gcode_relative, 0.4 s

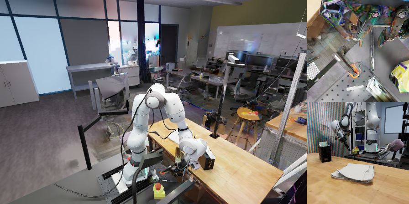R 196 -188 57, -36 33 -87, -68 -73 0, 40. Camera -402 -784 1000, 51 76 -40, 83 -56 0

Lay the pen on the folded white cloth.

G91 G1 X-4.5 Y-0.1 Z-4.6 A0.2 B-0.1 C0.8 S40.0
